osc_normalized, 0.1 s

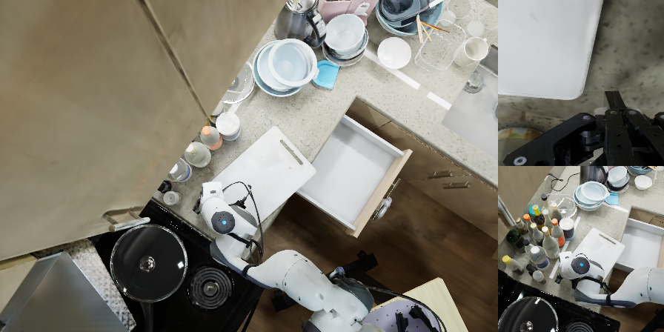R 784 331 28, 35 15 -92, -39 92 0, 0. Camera 702 173 1436, 7 -3 -100, -44 -90 0

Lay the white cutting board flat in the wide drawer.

[0.000, 0.000, 0.000, 0.000, 0.000, 0.000, 0.99]
